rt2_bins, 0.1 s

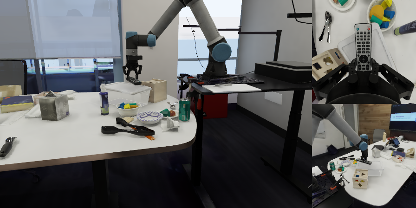R 585 -33 186, 1 0 -100, 98 22 1, 45. Camera 712 1554 478, -17 -94 -29, -98 18 -1

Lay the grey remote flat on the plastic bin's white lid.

0 135 123 127 128 128 138 238
